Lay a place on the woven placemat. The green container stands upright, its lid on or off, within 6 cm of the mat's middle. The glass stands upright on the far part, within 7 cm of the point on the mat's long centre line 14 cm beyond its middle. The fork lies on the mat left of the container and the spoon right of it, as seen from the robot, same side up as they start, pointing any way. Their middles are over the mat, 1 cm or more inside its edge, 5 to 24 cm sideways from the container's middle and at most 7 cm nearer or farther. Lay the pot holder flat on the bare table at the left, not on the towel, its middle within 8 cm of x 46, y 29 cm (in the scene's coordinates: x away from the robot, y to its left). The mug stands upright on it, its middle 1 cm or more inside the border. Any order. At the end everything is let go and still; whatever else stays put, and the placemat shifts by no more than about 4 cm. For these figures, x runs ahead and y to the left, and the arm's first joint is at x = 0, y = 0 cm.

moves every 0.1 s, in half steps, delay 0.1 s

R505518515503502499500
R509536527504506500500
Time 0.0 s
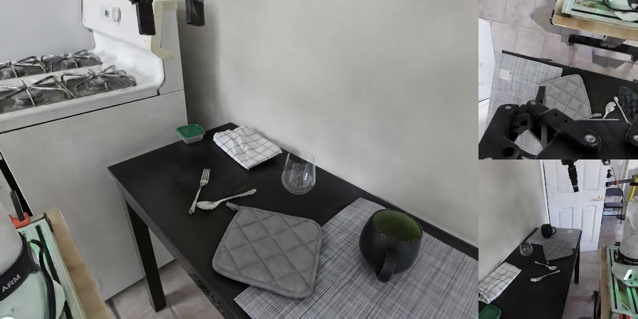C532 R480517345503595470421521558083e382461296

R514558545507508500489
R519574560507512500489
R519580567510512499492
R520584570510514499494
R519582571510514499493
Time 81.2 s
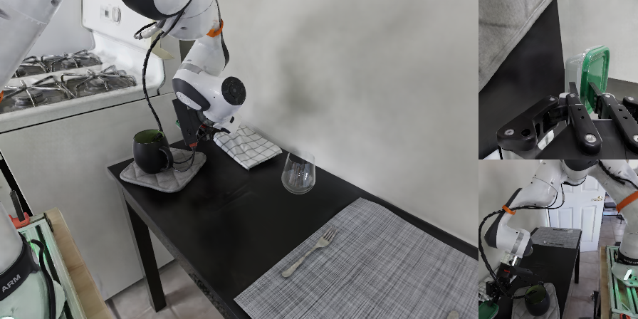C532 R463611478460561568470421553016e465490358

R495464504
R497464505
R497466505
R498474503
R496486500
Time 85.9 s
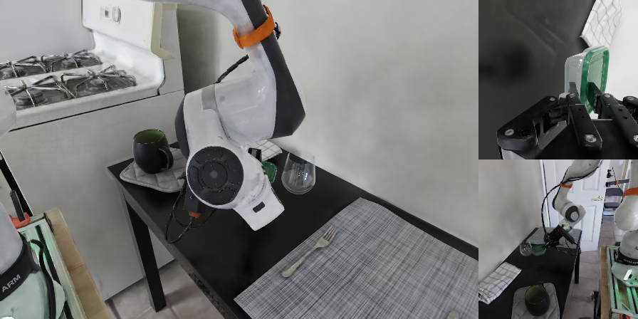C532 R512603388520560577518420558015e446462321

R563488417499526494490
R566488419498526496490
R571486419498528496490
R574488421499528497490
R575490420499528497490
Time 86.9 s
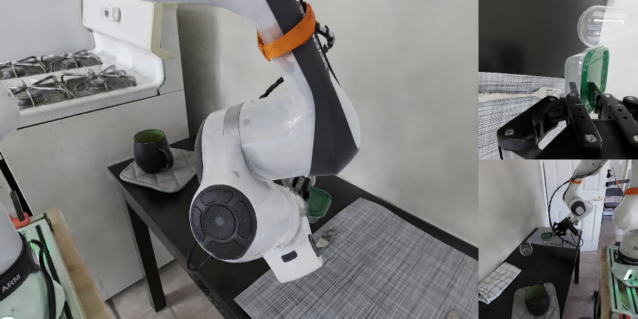C532 R536600358543560568532420550015e447463314

R578512419497530501490
R578514419497530501490
R577520416496530502490
R578526415496530502490
R577530416496530502490
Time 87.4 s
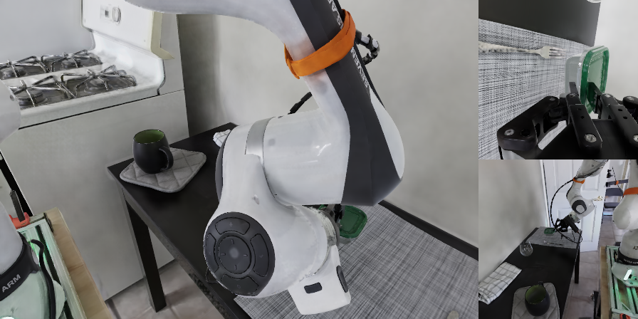C532 R548601344552559562539419544015e452466310

R573548423496530502490
R563558431496528502490
R554566442493526503490
R542560453492520502490
R530558467492514502490
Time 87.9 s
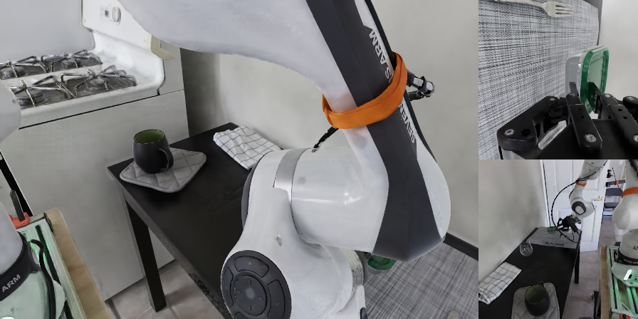C532 R557607334560558555545419537015e459471307

R521552478492510502490
R515544484490508501490
R511540486491508499490
R510536488491506499490
R510534488491506499490
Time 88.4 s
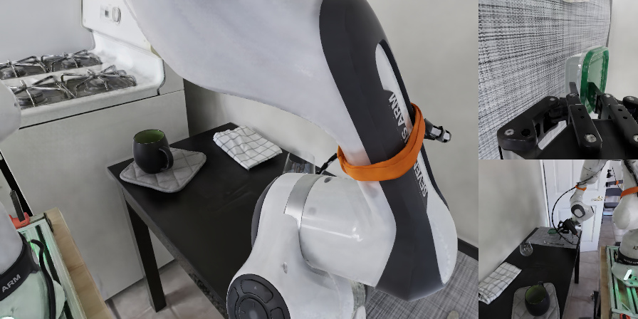C532 R559614333561558553546419536015e464475305

R509526489493504500490
R508526491493504500490
R508526491493504500490
R508524491493504500490
R508520491493504500490
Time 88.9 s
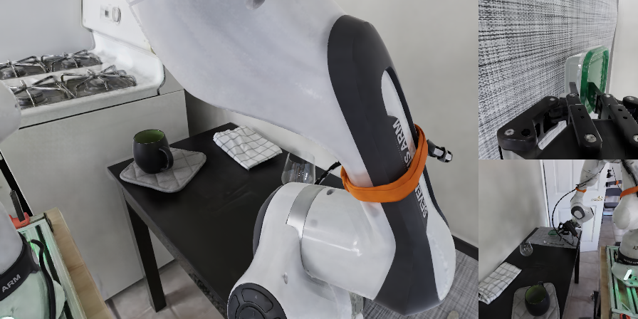C532 R559617332561559553547419536015e465477304

R508514491491504499490
R507512493491504499516
R507508493491504499516
R507508493493504500516
R504510493493504500509
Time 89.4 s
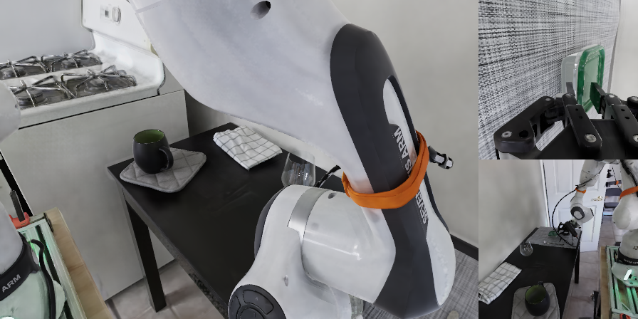C532 R559618332562559552546419536031e466478304

R502510494494502501500
R500508496
R499506497
hold
hold
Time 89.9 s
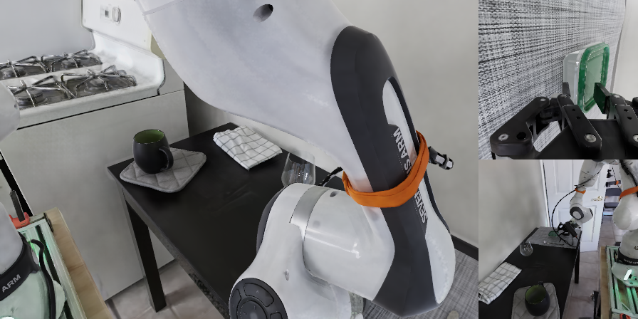C532 R560619331562561550547420538031e467478305

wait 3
R486484489
R470470476
R462440474496496502500
R454410475490490505500
R456380498482480510510
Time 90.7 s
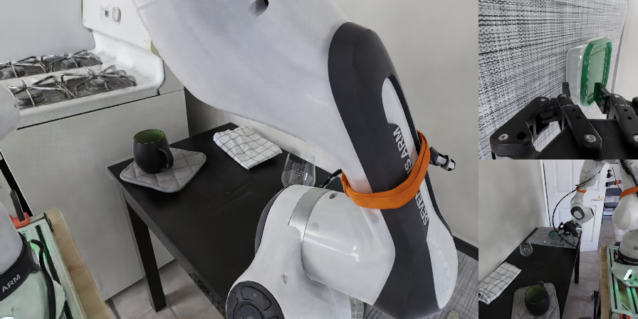C532 R558617328561562549547422540031e464476306

R460358522477474514510
R462364549476474515512
R459380568476474515500
R453412584476476515510
R448440588475476517507
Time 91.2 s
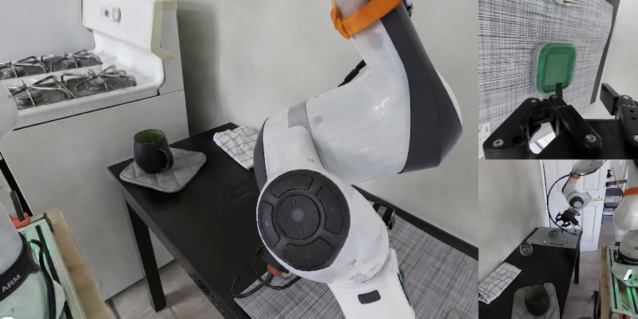C532 R557595335550573547544432559048e451465313

R451458585475478517505
R452474586475478517507
R457482586476478515507
R457488586476480515505
R458494585476480515507
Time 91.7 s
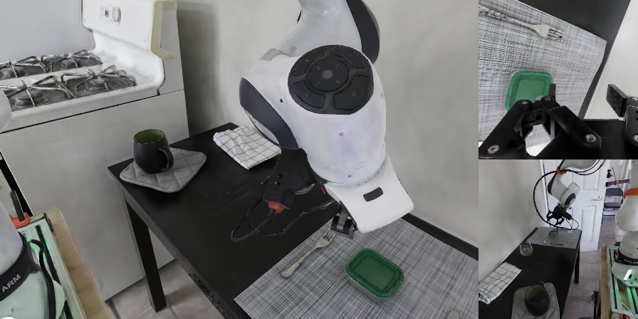C532 R554589353537583541539446575061e445462321

R458498585475480517507
R459500583475480517505
R463502581475480517515
R466502580476480515515
R468504579475480517512
